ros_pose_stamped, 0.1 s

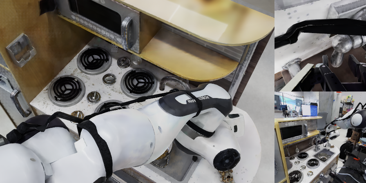R 808 -199 55, 68 46 -57, -18 86 48, 39. Camera 212 -341 990, 45 31 -84, 56 -83 0
pose: {position: {x: 0.8079, y: -0.1990, z: 0.0547}, orientation: {x: 0.015, y: 0.886, z: 0.266, w: 0.381}}
gripper: {position: 0.0386}

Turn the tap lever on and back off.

pose: {position: {x: 0.8071, y: -0.2014, z: 0.0536}, orientation: {x: 0.017, y: 0.887, z: 0.266, w: 0.377}}
gripper: {position: 0.0387}
